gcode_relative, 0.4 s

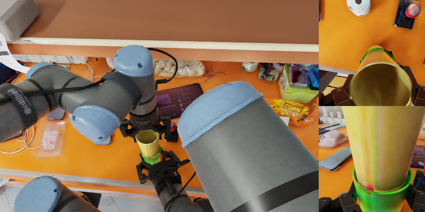R 214 101 79, 83 47 -31, 50 -87 0, 65. L 211 101 190, 2 1 -100, 21 -98 0, 71. Camera -111 3 769, 61 10 -79, 11 -99 -5

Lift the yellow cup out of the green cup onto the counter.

T1 G91 G1 X0.0 Y0.0 Z0.0 A0.0 B0.0 C0.0 S24.4
T2 G91 G1 X0.1 Y0.6 Z0.0 A0.0 B0.0 C0.0 S30.2
